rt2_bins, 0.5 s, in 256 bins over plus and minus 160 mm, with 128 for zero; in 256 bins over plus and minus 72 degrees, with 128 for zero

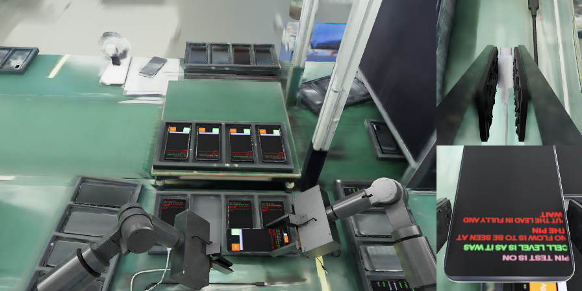R 523 -129 58, 0 71 -70, 100 0 0, 74. L 449 -1 41, 1 -67 -74, -100 -1 0, 9. Camera 23 47 914, 71 -2 -71, 0 -100 3

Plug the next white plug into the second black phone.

0 128 128 128 128 128 128 87 174 164 158 126 129 128 255
